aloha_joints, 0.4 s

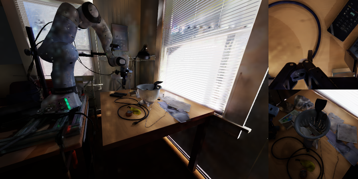R joints 42 25 -14 -125 9 142 34, 462 250 130, -12 -5 -99, 19 98 -7, 59. Camera 171 -675 387, 40 87 -28, 91 -42 0
[0.734, 0.437, -0.240, -2.183, 0.157, 2.475, 0.587, 0.67]

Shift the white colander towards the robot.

[0.798, 0.322, -0.327, -2.274, -0.190, 2.525, 0.419, 0.65]
